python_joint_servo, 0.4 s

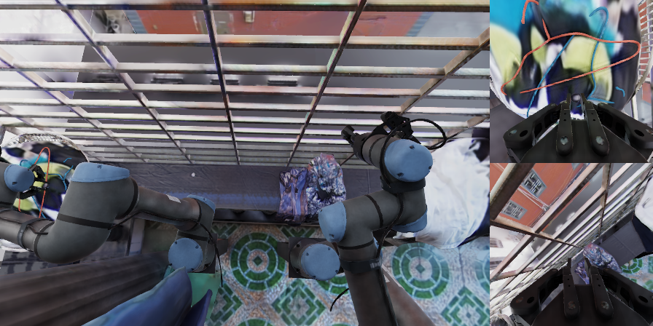R joints -72 -53 -113 -77 83 56, 366 -284 423, 46 3 -89, -57 -76 -32, 30. L joints -9 -114 -88 -68 90 5, 234 837 159, 0 1 -100, 97 -26 0, 22. Camera 76 1 1200, 26 4 -96, 4 -100 -3
right.servo_j([-1.257, -0.923, -1.968, -1.349, 1.456, 0.972])
right.gripper.move(0.030)
left.servo_j([-0.162, -1.989, -1.529, -1.189, 1.574, 0.083])
left.gripper.move(0.022)

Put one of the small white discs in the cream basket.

left.servo_j([-0.162, -2.014, -1.559, -1.135, 1.574, 0.083])
left.gripper.move(0.000)
